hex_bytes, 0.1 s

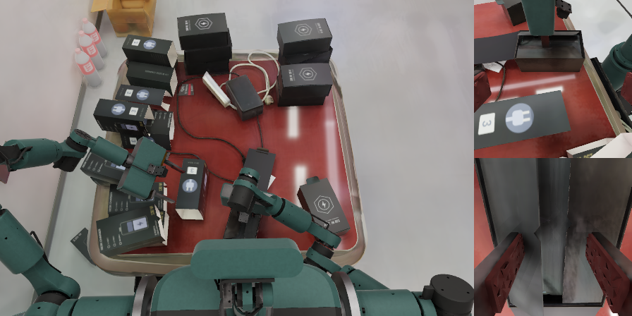R 21 1087 365, -1 100 0, -97 -1 24, 40. L -183 935 394, 74 64 -19, -25 0 -97, 86. Camera 1183, -1 89 46, 100 1 0

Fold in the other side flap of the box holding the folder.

80280F84480080080093F800800800800800800008
